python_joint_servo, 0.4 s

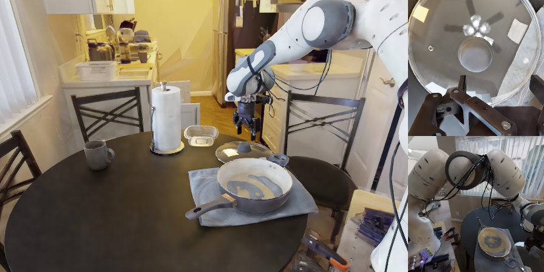R joints -36 50 3 -82 -6 130 -98, 587 -407 111, -5 -1 -100, -93 37 4, 85. Camera 135 564 600, 52 -75 -42, -82 -57 -1
arm.servo_j([-0.633, 0.872, 0.047, -1.433, -0.097, 2.263, -1.713])
arm.gripper.move(0.085)

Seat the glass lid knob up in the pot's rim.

arm.servo_j([-0.658, 0.913, 0.061, -1.334, -0.057, 2.237, -1.703])
arm.gripper.move(0.086)
